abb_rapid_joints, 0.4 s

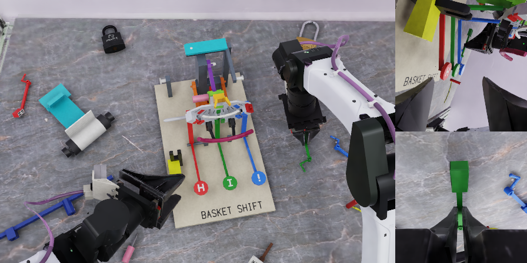R joints 15 129 101 -66 13 10, 376 -234 38, 0 -22 -97, 10 -97 22, 5. L joints -48 68 12 32 -15 -99, 232 61 112, 78 -49 -40, 37 -16 91, 60. Camera 5 6 868, 42 1 -91, 0 -100 -1
T_ROB_R: MoveAbsJ [14.8,129.0,100.9,-65.7,12.8,9.8], vmax, fine, tool0;
T_ROB_R: g_MoveTo 5.2;
T_ROB_L: MoveAbsJ [-47.9,68.4,11.8,32.4,-14.6,-99.4], vmax, fine, tool0;
T_ROB_L: g_MoveTo 60.1;

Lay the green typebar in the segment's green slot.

T_ROB_R: MoveAbsJ [14.8,127.3,101.8,-66.6,12.7,9.8], vmax, fine, tool0;
T_ROB_R: g_MoveTo 0.0;
T_ROB_L: g_MoveTo 60.0;
